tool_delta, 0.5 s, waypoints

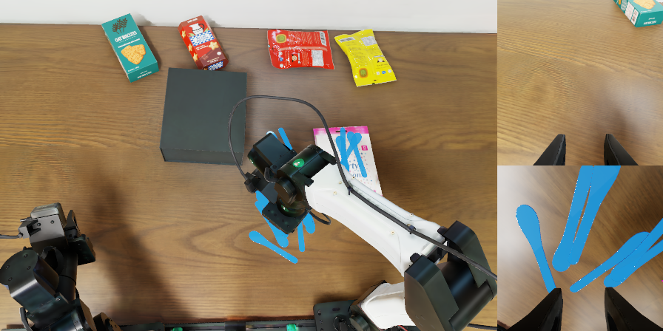R 135 833 196, 3 100 -4, 64 1 77, 28. L -287 784 173, -20 46 86, 97 -1 23, 25. Camera 924, 6 94 34, 100 -7 0

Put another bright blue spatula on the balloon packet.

R510446504499503484500 L500500500500500500501
